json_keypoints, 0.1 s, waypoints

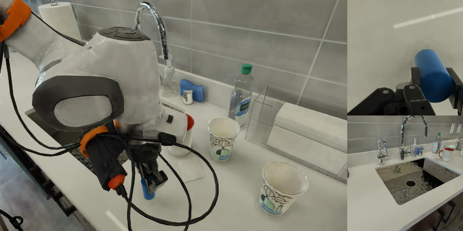R 386 -216 71, -3 0 -100, 25 97 -1, 29. Camera 219 -460 498, 58 53 -62, 64 -76 -5
{"arm": {"points": [389.8, -216.0, 191.0, 379.5, -239.8, 71.3, 391.8, -191.9, 70.9]}}

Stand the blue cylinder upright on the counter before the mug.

{"arm": {"points": [388.0, -218.6, 181.4, 385.2, -228.1, 61.4, 390.0, -208.6, 61.4]}}
